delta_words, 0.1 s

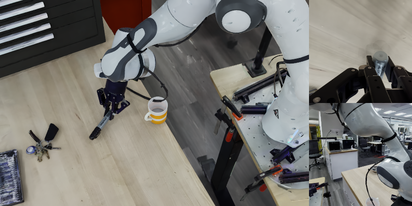R -168 1179 775, -25 89 -38, 84 0 -54, 21. Camera 1207, 0 82 58, 100 0 0

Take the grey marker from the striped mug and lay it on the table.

R left 6 down 11 near 4 tipaway 0 close 21
